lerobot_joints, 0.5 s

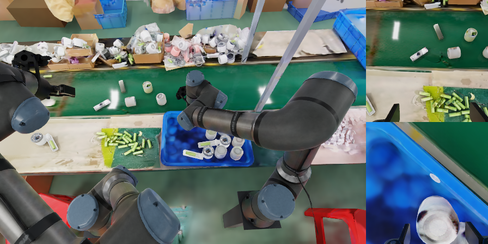R joints -46 -106 -113 -52 90 4, 469 -85 70, -1 0 -100, 64 -77 0, 71. L joints -44 -52 -110 -86 70 41, 370 413 426, 48 1 -88, 2 -100 0, 87. Camera -98 -22 975, 51 -1 -86, -5 -100 -2
{"right_j1.pos": -46.1, "right_j2.pos": -105.7, "right_j3.pos": -112.5, "right_j4.pos": -52.1, "right_j5.pos": 90.1, "right_j6.pos": 3.9, "right_grip.pos": 81, "left_j1.pos": -43.8, "left_j2.pos": -52.3, "left_j3.pos": -110.4, "left_j4.pos": -85.8, "left_j5.pos": 70.3, "left_j6.pos": 41.2, "left_grip.pos": 100}

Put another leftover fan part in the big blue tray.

{"right_j1.pos": -46.1, "right_j2.pos": -105.0, "right_j3.pos": -112.1, "right_j4.pos": -53.0, "right_j5.pos": 90.1, "right_j6.pos": 4.0, "right_grip.pos": 81, "left_j1.pos": -43.8, "left_j2.pos": -52.3, "left_j3.pos": -110.4, "left_j4.pos": -85.8, "left_j5.pos": 70.3, "left_j6.pos": 41.2, "left_grip.pos": 100}
